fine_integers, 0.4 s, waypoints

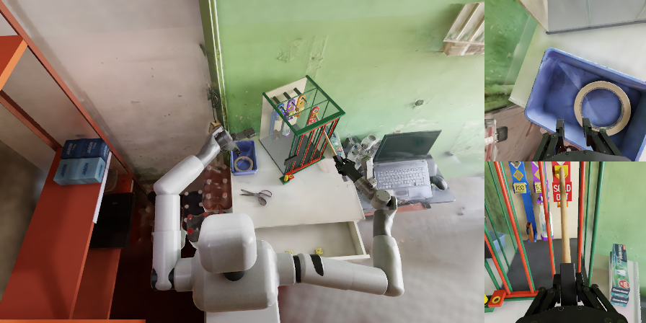R 492 -497 201, 90 42 -14, 43 -90 0, 18. L 631 -28 113, 37 -30 -88, -86 -46 -21, 25. Camera -133 -25 1241, 52 -1 -85, -5 -100 -1
49152,-49688,20130,-21199,-4826,-18501,1801,63073,-2845,11292,25294,-16035,7510,2534

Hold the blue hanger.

50439,-49146,20115,-21159,-4787,-18496,0,63109,-2816,11288,25185,-15919,7646,2615
